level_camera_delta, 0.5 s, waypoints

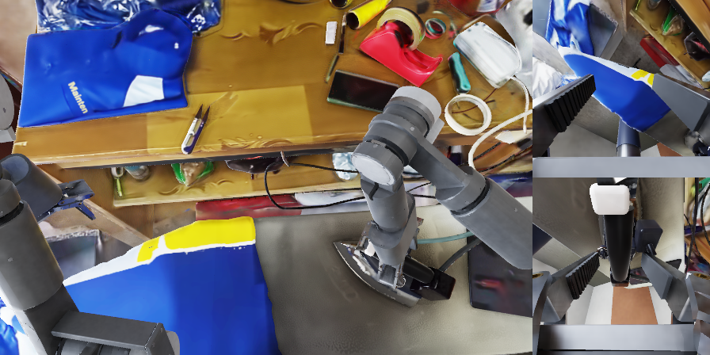R 254 678 83, 39 90 -21, 47 0 88, 61. L -315 601 122, -1 100 -9, 74 7 67, 75. Camera 685, 1 94 34, 100 -1 0

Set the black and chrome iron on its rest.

R505511498500499500446 L501498502
